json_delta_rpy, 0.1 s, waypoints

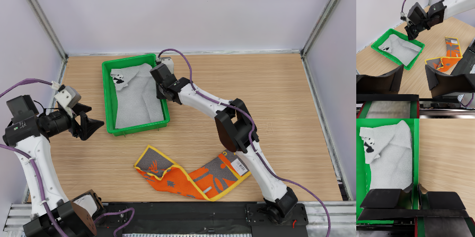R 492 91 52, 69 24 -68, 20 -97 -14, 12. L 252 281 265, 63 -70 -32, -74 -67 1, 64. Camera -165 10 954, 50 2 -86, -1 -100 -2

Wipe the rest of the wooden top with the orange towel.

{"right": {"position": {"x": -1.3, "y": -17.5, "z": 22.2}, "rotation": {"roll": 0.7, "pitch": 0.1, "yaw": 0.1}, "grip": 0.00}, "left": {"position": {"x": -0.9, "y": -1.0, "z": 0.4}, "rotation": {"roll": -0.3, "pitch": 0.1, "yaw": 0.3}}}
